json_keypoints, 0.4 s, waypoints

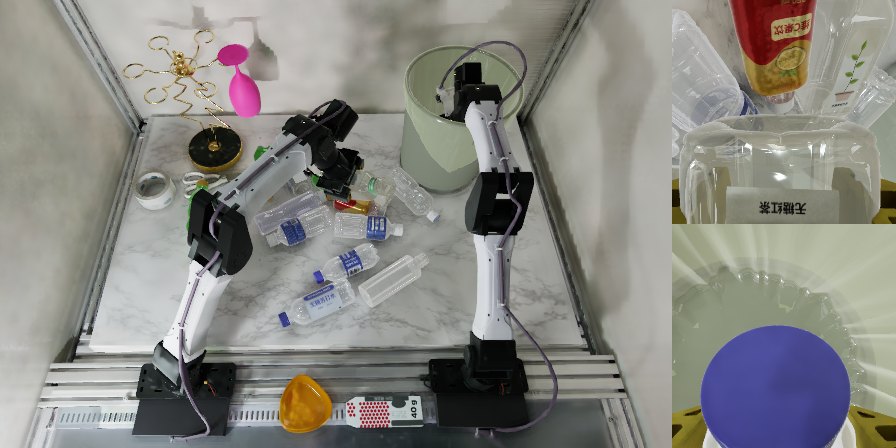R 591 -314 108, 42 -2 -91, 23 -96 13, 54. L 406 -53 143, 13 -41 -90, 86 -41 32, 44. Camera -164 -10 951, 50 0 -87, -1 -100 -1
{"right": {"points": [540.4, -311.4, 216.6, 582.9, -278.5, 103.1, 599.7, -349.8, 112.8]}, "left": {"points": [390.2, -3.8, 251.6, 433.8, -66.4, 153.6, 378.8, -40.0, 133.3]}}

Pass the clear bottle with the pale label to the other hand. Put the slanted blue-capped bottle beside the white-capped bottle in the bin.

{"right": {"points": [545.5, -308.7, 225.9, 600.0, -293.6, 118.8, 607.3, -325.8, 123.2]}, "left": {"points": [390.1, -2.7, 253.5, 415.2, -56.4, 148.7, 398.1, -48.2, 142.3]}}
